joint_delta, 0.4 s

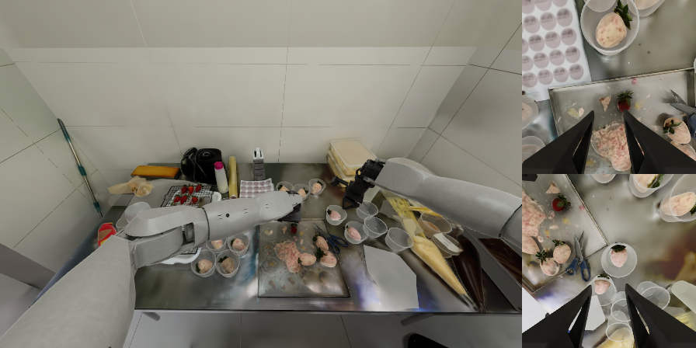R joints -73 -52 90 76 -28 -47 53, 675 -315 170, 9 15 -98, 86 -51 0, 51. L joints 65 20 -92 -76 126 28 -59, 648 -58 90, 33 -6 -94, -14 -99 1, 45. Torso joints -176. Base. Camera 151 61 780, 77 1 -64, 1 -100 0

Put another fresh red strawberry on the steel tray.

R500500500500500500500501 L548553487451529511499501 B500500500
